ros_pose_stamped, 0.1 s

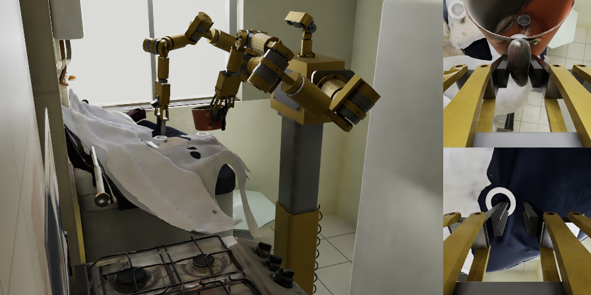R 523 -273 219, 7 -5 -100, 17 -98 6, 25. L 341 1 334, 8 -44 -90, -99 -17 0, 25. Camera 936 1678 854, -32 -88 -34, -94 34 0
right_pose: {position: {x: 0.5233, y: -0.2728, z: 0.2188}, orientation: {x: 0.995, y: 0.085, z: 0.033, w: 0.027}}
right_gripper: {position: 0.0252}
left_pose: {position: {x: 0.3406, y: 0.0008, z: 0.3337}, orientation: {x: 0.745, y: -0.627, z: 0.175, w: 0.147}}
left_gripper: {position: 0.0251}

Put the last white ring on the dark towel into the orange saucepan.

right_pose: {position: {x: 0.5283, y: -0.2651, z: 0.2035}, orientation: {x: 0.996, y: 0.086, z: 0.015, w: 0.035}}
right_gripper: {position: 0.0244}
left_pose: {position: {x: 0.3409, y: 0.0009, z: 0.3338}, orientation: {x: 0.745, y: -0.627, z: 0.175, w: 0.147}}
left_gripper: {position: 0.0000}
